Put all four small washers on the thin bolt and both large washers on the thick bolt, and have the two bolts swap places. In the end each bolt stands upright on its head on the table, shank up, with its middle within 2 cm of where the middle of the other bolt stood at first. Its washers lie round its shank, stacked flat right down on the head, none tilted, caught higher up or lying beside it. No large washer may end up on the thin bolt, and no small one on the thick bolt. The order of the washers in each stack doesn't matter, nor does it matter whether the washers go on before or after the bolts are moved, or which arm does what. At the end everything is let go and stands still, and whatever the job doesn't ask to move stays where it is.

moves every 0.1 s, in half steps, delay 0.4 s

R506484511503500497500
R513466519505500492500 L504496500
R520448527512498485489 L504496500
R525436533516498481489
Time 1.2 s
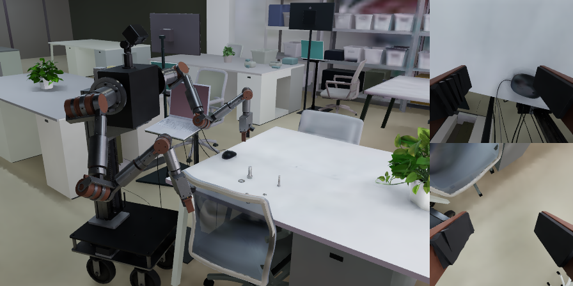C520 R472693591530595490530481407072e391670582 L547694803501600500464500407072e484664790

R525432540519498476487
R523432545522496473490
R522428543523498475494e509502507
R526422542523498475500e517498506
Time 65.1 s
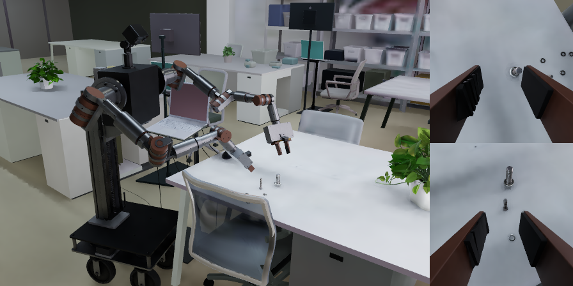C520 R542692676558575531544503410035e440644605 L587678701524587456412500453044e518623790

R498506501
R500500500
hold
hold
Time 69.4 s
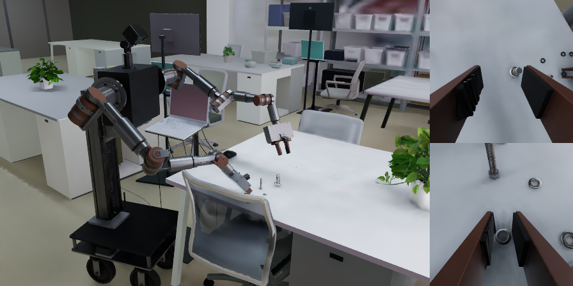C520 R541715672558576528544500410019e434653608 L587678701524587456412500453044e518623790

R533442531
R532444529
R528448524
R516470513
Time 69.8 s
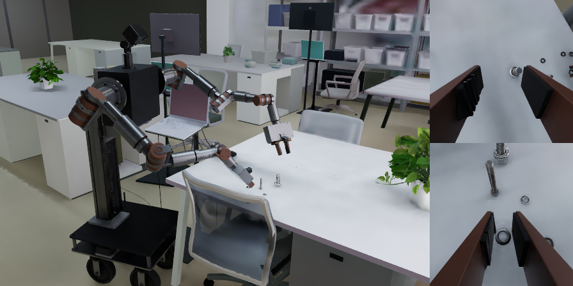C520 R544706673558576528544500410019e438648608 L587678701524587456412500453044e518623790

R506490504
hold
hold
hold
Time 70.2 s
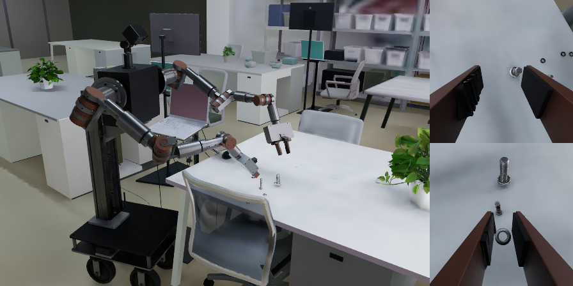C520 R550695678558576528544500410019e443643613 L587678701524587456412500453044e518623790

R508498505e504496511
R530502517e515490535
R548508531e525480561
R551508539e527474573
R538510539e521476569
R519508529e513484546
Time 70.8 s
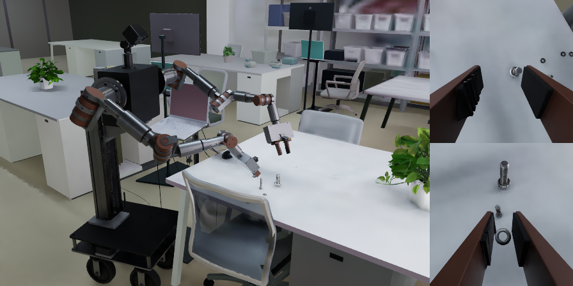C520 R552695679558576528544499410019e444642616 L587678701524587456412500453044e518623790

R507504512e505492519
R501500504
hold
hold
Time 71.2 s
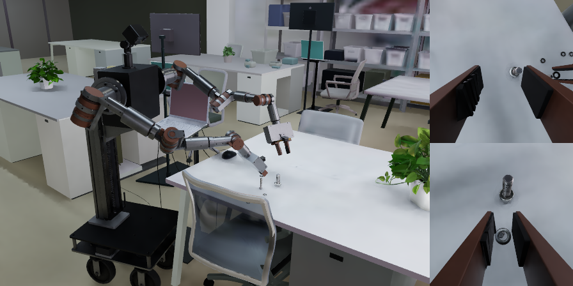C520 R561698686558576528544499410019e449638629 L587678701524587456412500453044e518623790

hold
R499500498
R497502499
R497504499
R497504499
R497506497
R497506497
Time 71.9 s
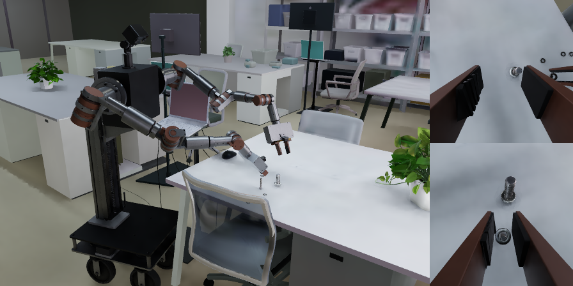C520 R561698686558576528544500410019e449637630 L587678701524587456412500453044e518623790

R497504497
R497502499
R499504498
R497506499
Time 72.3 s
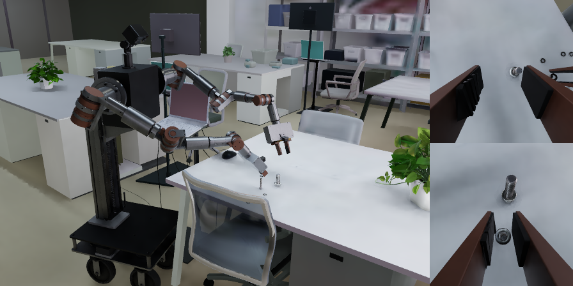C520 R561699686558576528544500410019e449638630 L587678701524587456412500453044e518623790

R497504497
R497506497
hold
hold
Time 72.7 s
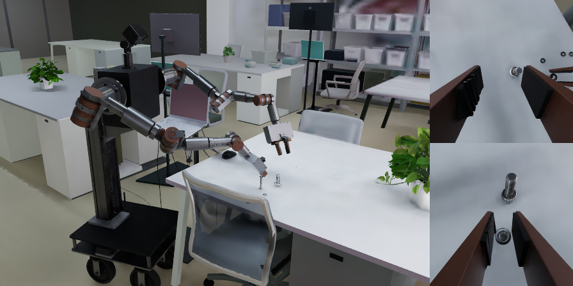C520 R560699686558576528544500410019e449638629 L587678701524587456412500453044e518623790

hold
hold
hold
R502498499
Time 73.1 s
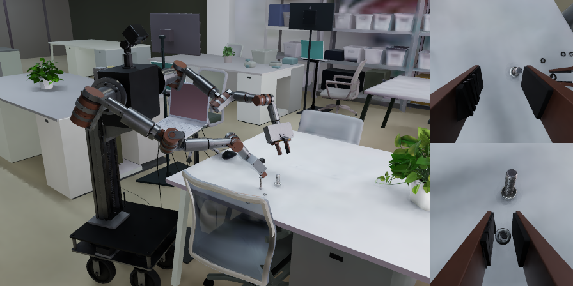C520 R560700686558576528544500410019e448639629 L587678701524587456412500453044e518623790

R503496501
R503496503
R503496503
R503496501
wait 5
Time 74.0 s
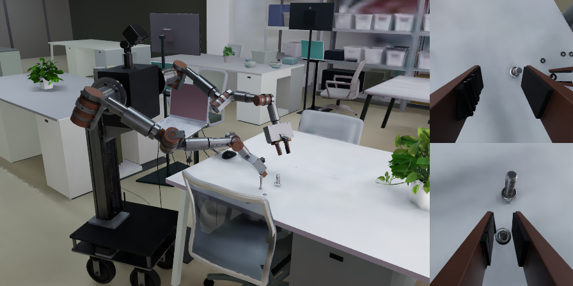C520 R560700686558576528544500410019e449638629 L587678701524587456412500453044e518623790

R500502500
R499502498
R499504496
R499504496
hold
R500504500
R501506502
R499504503
hold
R500504500
R500504500
R500504500
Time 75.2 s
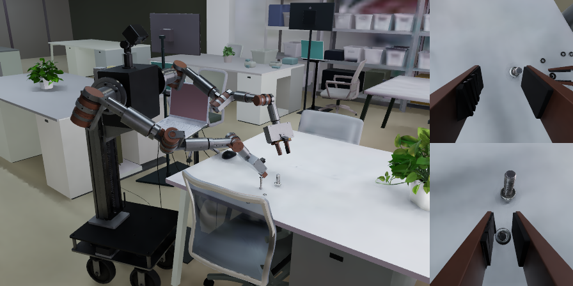C520 R560700685558576528544499410019e449638629 L587678701524587456412500453044e518623790

R500506500
R500506500
R500504500
R500504500
R500504500
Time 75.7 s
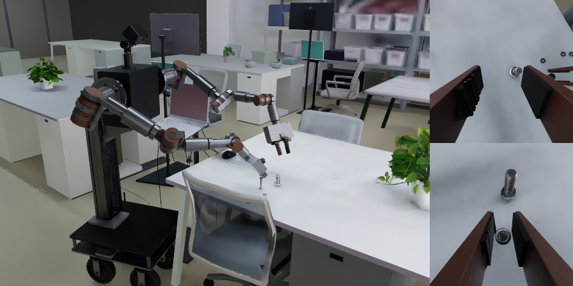C520 R560701686558576528544499410019e449639630 L587678701524587456412500453044e518623790

hold
hold
hold
hold
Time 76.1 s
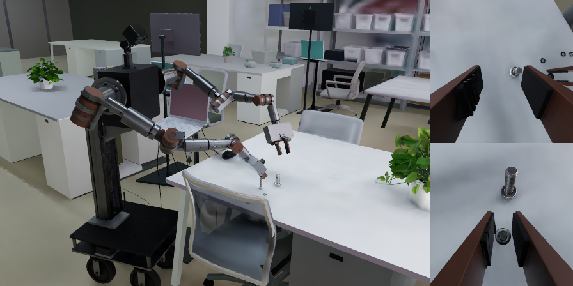C520 R560701686558576528544499410019e448639630 L587678701524587456412500453044e518623790

R500508500
R500514500
R500516500
R500516500
R498518501
R500518500
R500516500
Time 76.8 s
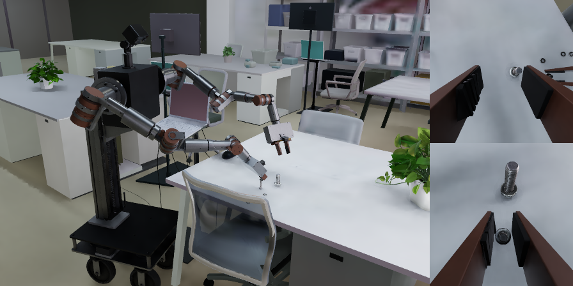C520 R560703685559576528544499410019e448639631 L587678701524587456412500453044e518623790

R500514500
R500510500
R498508501
R498504501500500500514
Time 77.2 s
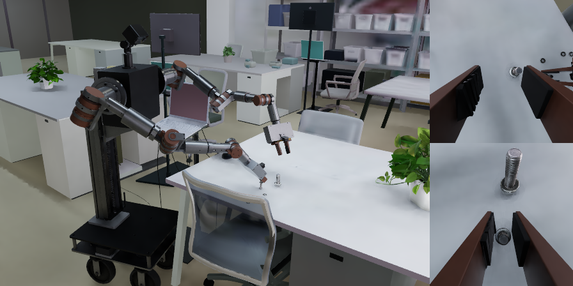C520 R560707686559576528544499410019e448640632 L587678701524587456412500453044e518623790

R500502500500500500513
hold
hold
hold
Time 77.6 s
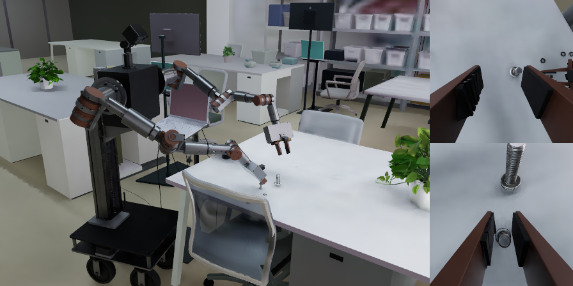C520 R560709686558576528544499410023e448641633 L587678701524587456412500453044e518623790

hold
R501480497
R502462493
R504450494
R502446495
R504448488
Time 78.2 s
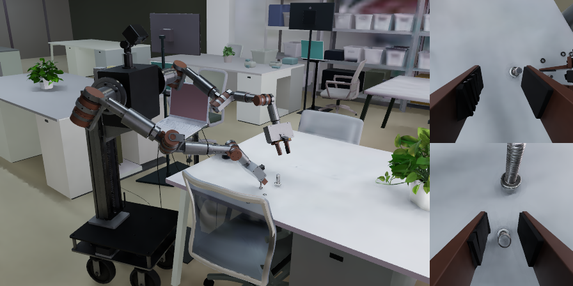C520 R560709686558576528544500410032e448640632 L587678701524587456412500453044e518623790

R505454479
R510442464
R514430452
R512456468
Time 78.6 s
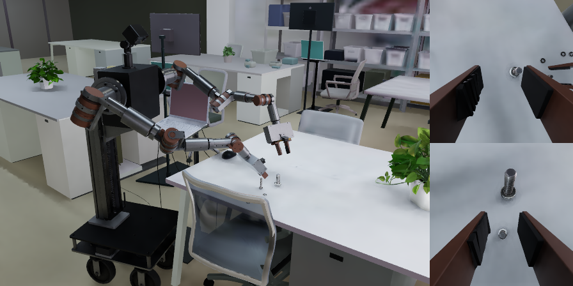C520 R560699685558576528544500410032e449638628 L587678701524587456412500453044e518623790

R505486490
hold
hold
R504518492500506500500e498506505
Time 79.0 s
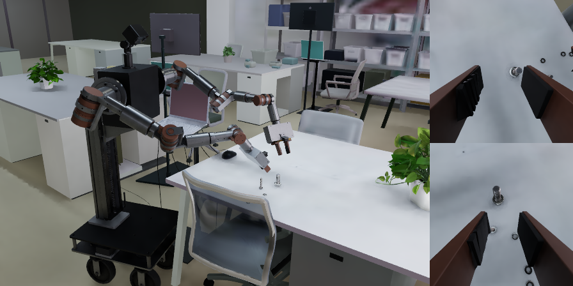C520 R563686676559576528543500410032e450634623 L587678701524587456412500453044e518623790

R511560479500520500500e492522512
R513600467501530497500e484538521
R504620464502532495500e479548523
R494612472502528493500e478546521
R493576486500516496500e485530516
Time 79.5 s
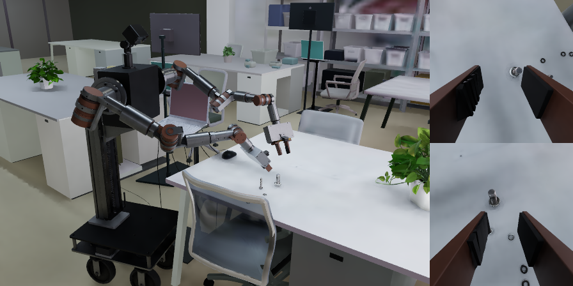C520 R564689675560576526540499408032e450635623 L587678701524587456412500453044e518623790

R494532496e495512508
R498506501
hold
hold
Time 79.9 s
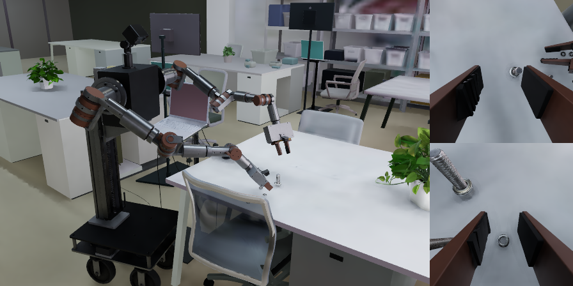C520 R565710669568573513519499402032e446642627 L587678701524587456412500453044e518623790

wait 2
R498502501
R497504499
R497504499
R497504499
R497506499
R497506499
R497504499
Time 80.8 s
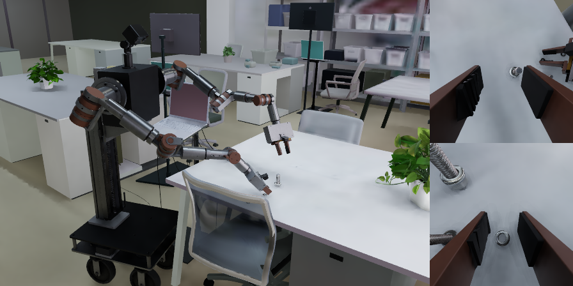C520 R564713668568573512518499402032e445644628 L587678701524587456412500453044e518623790

R497504499
R497504497
R497506497
R498504501
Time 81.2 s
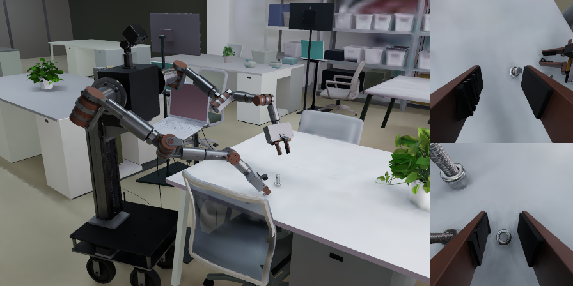C520 R564714668568573512518500402032e445644627 L587678701524587456412500453044e518623790

R499504503
R499504503
hold
R500502500
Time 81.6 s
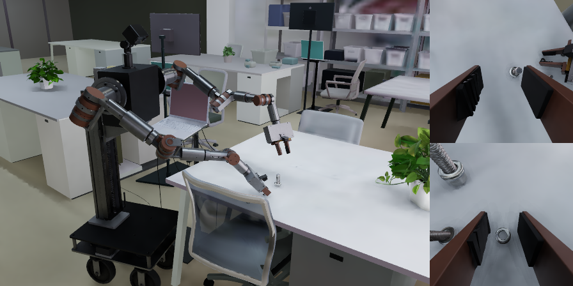C520 R563715668568573512518500402032e445645627 L587678701524587456412500453044e518623790

R500502500
R500504500
hold
R501502502
R500500500
R500500500
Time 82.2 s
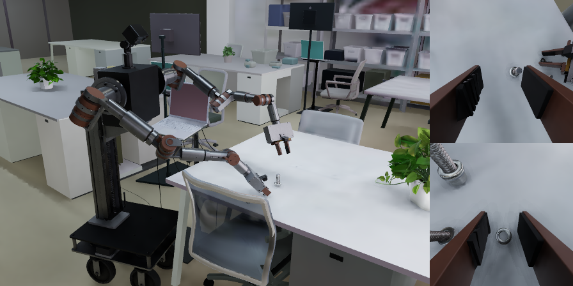C520 R563715668568572512518499402032e445645627 L587678701524587456412500453044e518623790

hold
hold
hold
hold
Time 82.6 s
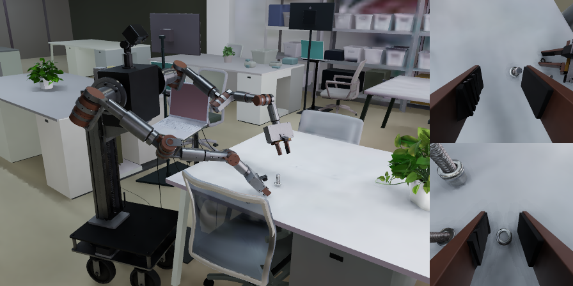C520 R563715669568572512518500402032e445645628 L587678701524587456412500453044e518623790

R500502500500500500484
R500502500500500500484
R500502500500500500494
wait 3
R500494500
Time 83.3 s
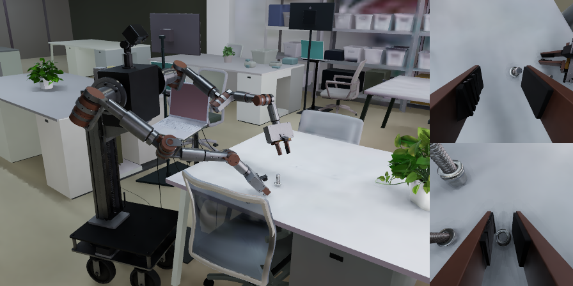C520 R564715669568572512518499402019e445645628 L587678701524587456412500453044e518623790

R500486500
R501474497
R504464494
R504458499
R500456506
R499450509
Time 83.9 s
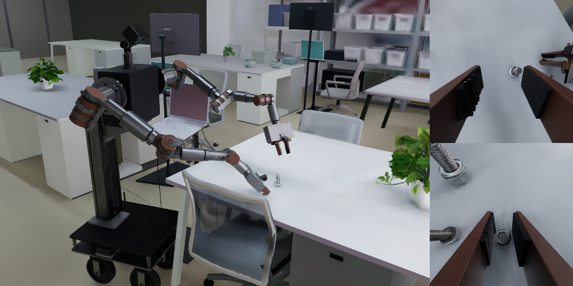C520 R563715669568573512518500402019e445645627 L587678701524587456412500453044e518623790

R501444508
R501446508
R501450508
R502470506
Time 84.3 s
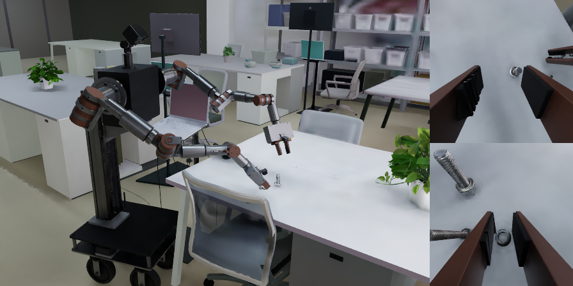C520 R563706669567573512518500402019e445643624 L587678701524587456412500453044e518623790

R503490501
hold
hold
hold
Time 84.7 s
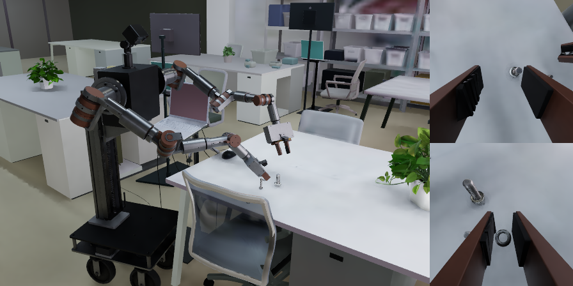C520 R563695671568572512518500402019e447640622 L587678701524587456412500453044e518623790

R497508527e502502518
R490520576e505504554
R487520590e504504563
R491508550e502502533
R497500514
hold
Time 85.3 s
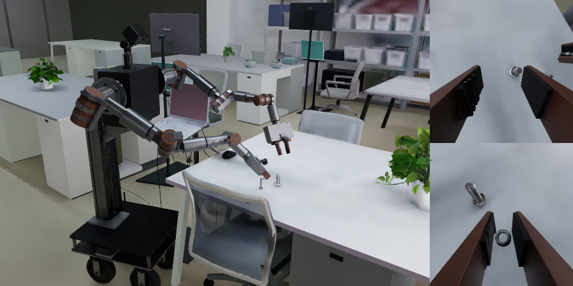C520 R562697677568572511517499401019e447640625 L587678701524587456412500453044e518623790

hold
hold
R501500502
R499502503
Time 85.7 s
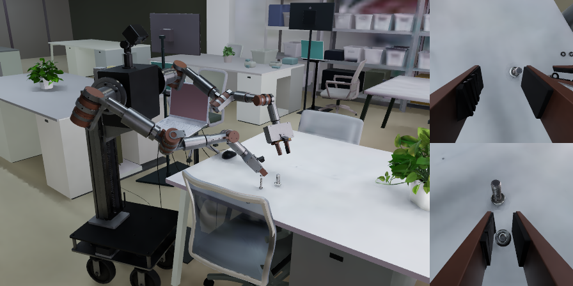C520 R561698684568572512518499402019e448640631 L587678701524587456412500453044e518623790

R497502503
R498504505
R498504505
R497502503
R499504498
R499504498
R499504498
R499504498
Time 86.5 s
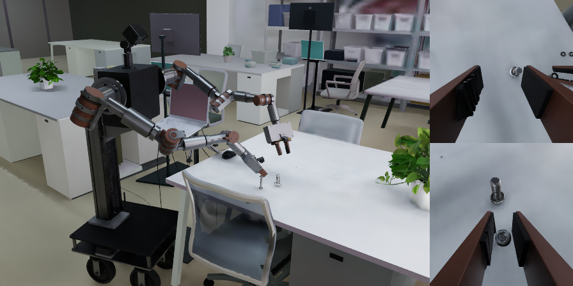C520 R561698684568572512518499402019e448641631 L587678701524587456412500453044e518623790

R499506498
R499504498
hold
hold
